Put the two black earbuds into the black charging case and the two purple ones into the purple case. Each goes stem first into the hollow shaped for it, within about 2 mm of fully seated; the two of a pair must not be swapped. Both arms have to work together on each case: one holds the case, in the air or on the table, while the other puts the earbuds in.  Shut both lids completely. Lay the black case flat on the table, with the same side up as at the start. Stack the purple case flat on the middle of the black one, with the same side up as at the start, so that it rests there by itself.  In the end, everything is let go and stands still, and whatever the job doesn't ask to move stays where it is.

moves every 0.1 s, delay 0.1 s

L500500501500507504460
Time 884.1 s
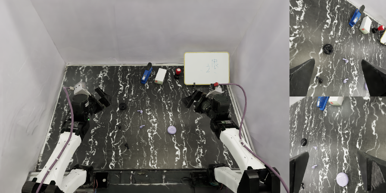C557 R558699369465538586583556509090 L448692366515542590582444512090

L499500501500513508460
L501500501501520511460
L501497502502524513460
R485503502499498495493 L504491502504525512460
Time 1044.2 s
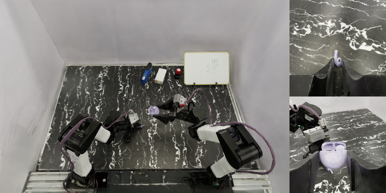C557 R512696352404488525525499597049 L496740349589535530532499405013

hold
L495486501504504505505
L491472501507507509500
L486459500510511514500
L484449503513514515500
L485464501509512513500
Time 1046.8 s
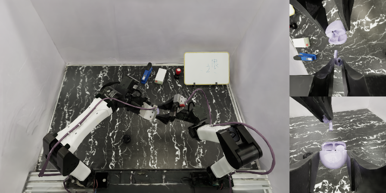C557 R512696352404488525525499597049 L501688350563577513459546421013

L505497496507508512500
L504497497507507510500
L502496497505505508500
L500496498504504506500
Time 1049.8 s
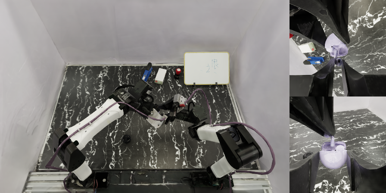C557 R512696352404488525525499597049 L508692349553584515444547432013

L507504493498500496500
L506505494497499496500
L505505494497499496500
L504504495497499497500
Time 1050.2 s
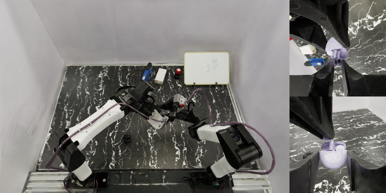C557 R512696352404488525525499597049 L509692349554583514444548433013

L504505495497499497500
L503504495497499497500
L503504495497499497500
L502504495497499497500
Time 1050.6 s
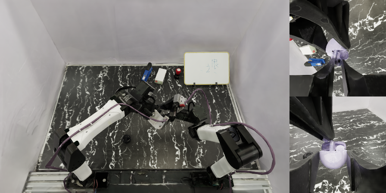C557 R512696352404488525525499597049 L510692349554583515444548432013

L502504495497499497500
L502503495498500498500
L502499497
L501498497
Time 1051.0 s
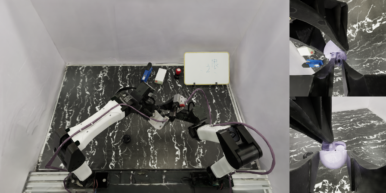C557 R512696352404489525525500597049 L510694348555583513445547431013

L500497498
L499497499
L500498500
hold
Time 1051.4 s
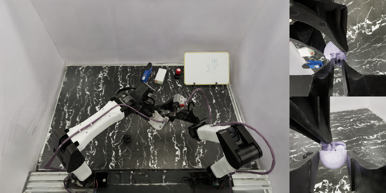C557 R512696352404489525525500597049 L510693347556582513446548431013

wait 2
L500499503
L500499505500499500500
L502498505
L503497506
L505497504
L506498503500500500500
L506502502
L506504502
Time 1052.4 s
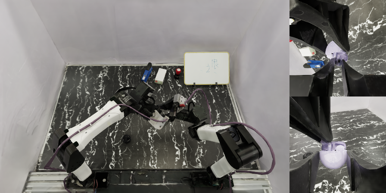C557 R512696352404488525525499597049 L511692348557581513446549431013

L505505503503504500500
L505506503507508499500
L504507503511511498500
L502506503513514497500
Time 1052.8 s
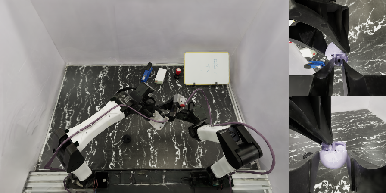C557 R512696352404488525525499597049 L511693348557581514445550433013

L502503502514515496500
L503503502514516496500
L504504501514516496500
L504505501514517496500
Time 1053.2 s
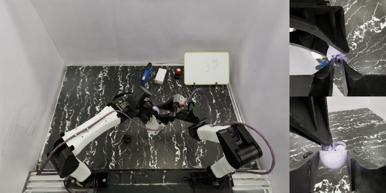C557 R512696352404489525525500597049 L511694347561577517440560447013

L506506500510514497500
L508506498506510498500
L508505498503507499500
L506504499501505500500
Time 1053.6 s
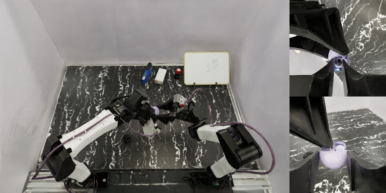C557 R512696352404488524525499597049 L512695347565574518437566459013

L503503500501503500500
L503503500
L503503500
L503503500
L503503500
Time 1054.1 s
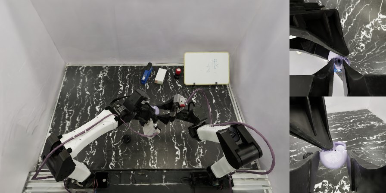C557 R512696352404488524525499597049 L512695347566573517436566461013

L503503500
L504504500
L504505499
L504505499
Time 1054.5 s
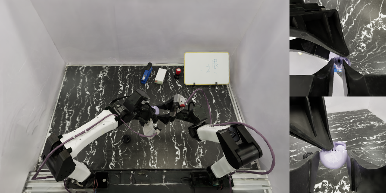C557 R512696352404488525525499597049 L512695347566573517436567462013

L503504499
L503503499
L503503499
L502503499499501500514
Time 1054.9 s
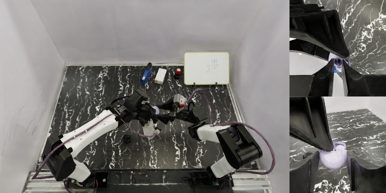C557 R512696352404488525525499597049 L512696347566573517436567462013

L502502499499501500506
L500501500
L496503499498499501495
L494499500
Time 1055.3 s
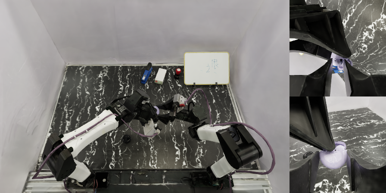C557 R512696352404489525525500597049 L513696348567572517436568463019

L492496501
L488490502
L485484502
L479479503492498498500
L473474505487496496500
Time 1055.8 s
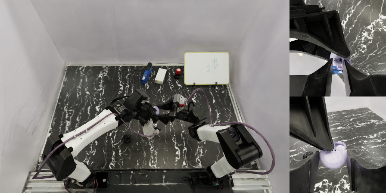C557 R512696352404489525525500597049 L512695347567573515436567462018

L472474508482494493500
L474480506478494492500
L477490502474495492500
L479496500471494492500
